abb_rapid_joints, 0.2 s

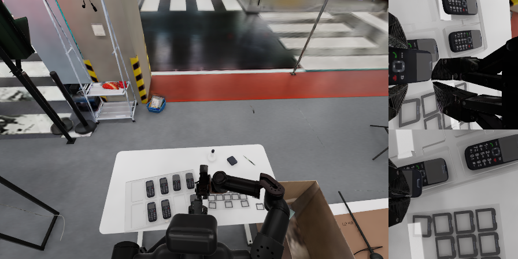R joints -77 -36 94 -104 -157 14 -79, 386 -70 102, 2 -1 -100, -10 -100 1, 4. L joints -3 15 -52 -120 52 41 72, 353 -45 63, 71 -8 -70, -10 -100 1, 54. Camera -55 1 1279, 65 -2 -76, -3 -100 1
T_ROB_R: MoveAbsJ [-76.5,-36.3,93.7,-103.6,-157.4,14.2,-78.6], vmax, fine, tool0;
T_ROB_R: g_MoveTo 3.6;
T_ROB_L: MoveAbsJ [-3.5,14.6,-52.0,-120.4,51.8,40.8,72.4], vmax, fine, tool0;
T_ROB_L: g_MoveTo 53.9;

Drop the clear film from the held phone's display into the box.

T_ROB_R: MoveAbsJ [-77.7,-40.7,94.5,-107.3,-157.0,14.7,-79.2], vmax, fine, tool0;
T_ROB_R: g_MoveTo 0.0;
T_ROB_L: g_MoveTo 30.0;
